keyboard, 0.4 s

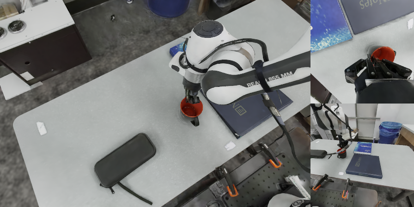R 134 693 315, 2 100 -9, 20 -9 -98, 6. Camera 768, 0 92 39, 100 0 0

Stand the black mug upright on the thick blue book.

> d9 r66 w31 x6
